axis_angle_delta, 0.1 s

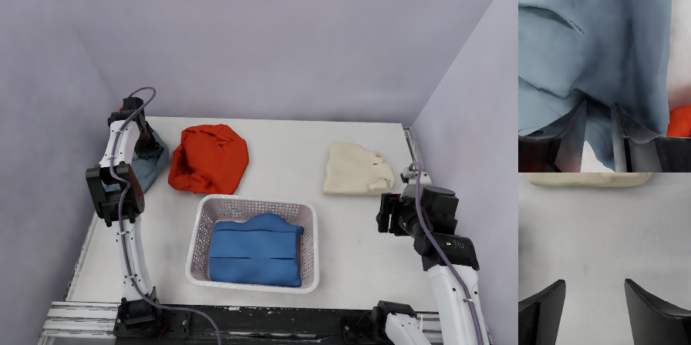R 251 -320 190, 73 3 -69, 4 -100 0, 56. L 526 417 53, 34 19 -92, 54 -84 3, 24. Camera -89 23 926, 54 1 -84, 3 -100 1

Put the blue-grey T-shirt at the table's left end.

right position: -0.5 2.8 -0.2; rotation: -0.26 0.22 0.94 10.5; gripper: 5.7
left position: -0.3 0.0 3.1; rotation: 0.62 -0.79 -0.01 0.8; gripper: 2.4
